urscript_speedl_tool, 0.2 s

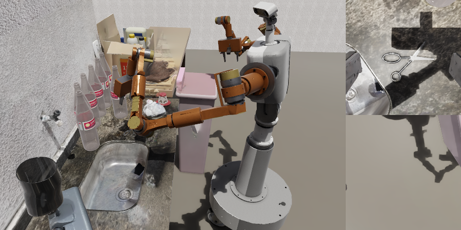R 426 694 1729, 19 97 -14, -86 23 45, 84. L -246 672 1122, -25 96 12, 58 5 81, 60. Base. Head 35 38. Camera 862, 0 56 83, 100 0 0

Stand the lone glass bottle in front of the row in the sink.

speedl(in_tool([0.000, 0.000, 0.000, 0.00, 0.00, 0.00]), a=5) # right
rq_move(0) # right
speedl(in_tool([0.202, 0.058, -0.187, -0.08, 0.06, 0.01]), a=5) # left
rq_move(72) # left
set_base([0.000, 0.000, 0.00])
set_head([0.00, 0.00])
